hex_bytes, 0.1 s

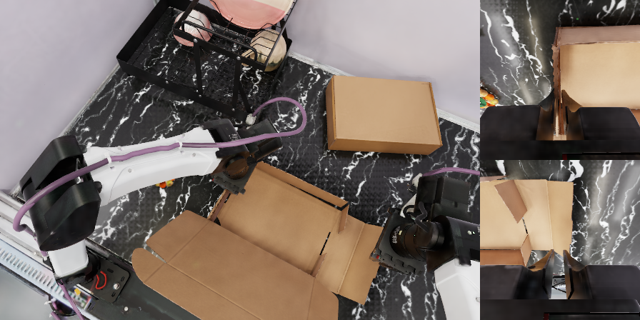R 273 639 37, 8 99 13, 88 -1 -48, 15. L -25 711 200, 7 99 14, 87 1 -49, 8. Camera 750, -1 94 35, 100 1 0

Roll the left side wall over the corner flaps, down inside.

80080080080080080058980B8058017F87FD800BF0
